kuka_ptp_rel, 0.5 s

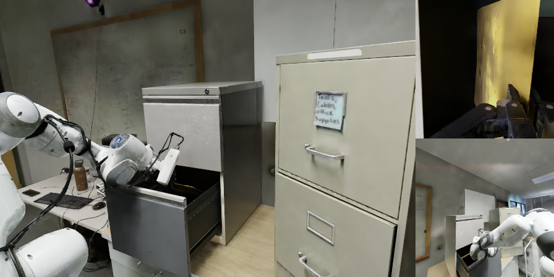R joints 93 30 -71 -129 58 177 -114, 641 168 284, 70 -4 -72, -72 -3 -69, 13. Camera -174 -560 735, 81 54 -23, 55 -83 -5

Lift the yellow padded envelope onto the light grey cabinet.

PTP_REL {A1 4.53, A2 0.03, A3 -4.46, A4 -1.54, A5 -0.89, A6 -1.07, A7 0.84}
GRIP(0.2)
